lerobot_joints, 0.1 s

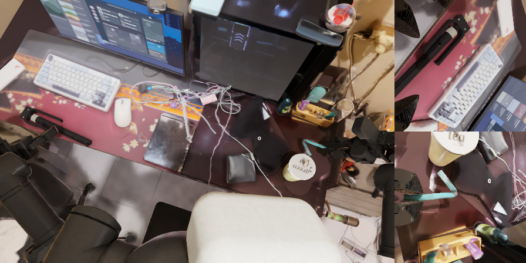R joints -23 -33 12 -80 24 14 85, 483 -276 80, 10 49 -87, 98 -18 0, 11. L joints 9 14 65 -111 -6 78 -53, 247 643 109, 67 14 -73, 50 -81 30, 92. Camera 104 65 1052, 30 9 -95, 30 -95 0
{"right_j1.pos": -23.2, "right_j2.pos": -32.6, "right_j3.pos": 12.0, "right_j4.pos": -79.8, "right_j5.pos": 24.1, "right_j6.pos": 14.3, "right_j7.pos": 85.3, "right_grip.pos": 11, "left_j1.pos": 9.2, "left_j2.pos": 13.8, "left_j3.pos": 65.0, "left_j4.pos": -111.5, "left_j5.pos": -5.7, "left_j6.pos": 77.6, "left_j7.pos": -53.2, "left_grip.pos": 100}

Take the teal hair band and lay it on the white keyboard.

{"right_j1.pos": -23.2, "right_j2.pos": -32.7, "right_j3.pos": 12.0, "right_j4.pos": -80.5, "right_j5.pos": 24.1, "right_j6.pos": 14.8, "right_j7.pos": 85.6, "right_grip.pos": 4, "left_j1.pos": 9.7, "left_j2.pos": 13.7, "left_j3.pos": 64.3, "left_j4.pos": -112.1, "left_j5.pos": -5.6, "left_j6.pos": 77.1, "left_j7.pos": -53.5, "left_grip.pos": 93}
